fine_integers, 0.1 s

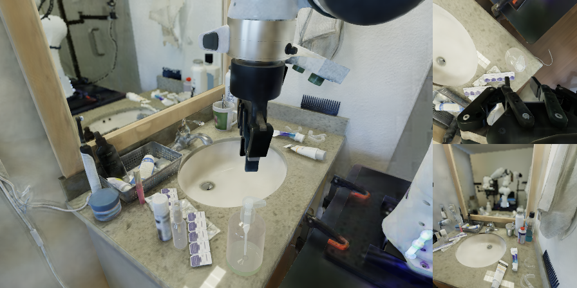R 295 260 262, 1 0 -100, -70 72 0, 43. Camera 110 572 500, 55 -67 -51, -77 -64 0
29480,26001,26240,-11801,29050,19,4279

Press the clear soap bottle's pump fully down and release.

30142,24931,28683,-11842,29134,-68,8295
